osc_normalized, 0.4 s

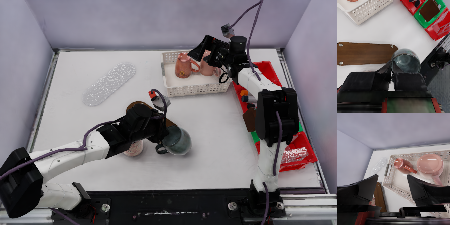R 558 -131 180, 75 59 -30, 32 -71 -62, 91. L 238 7 140, 53 -65 -55, -62 -74 27, 7. Camera -173 2 946, 52 -1 -86, -1 -100 0

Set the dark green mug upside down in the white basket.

[-0.141, -0.100, 0.043, 0.322, 0.114, -0.002, -1.00, 0.227, -0.109, 0.042, -0.269, 0.191, 0.109, 1.00]
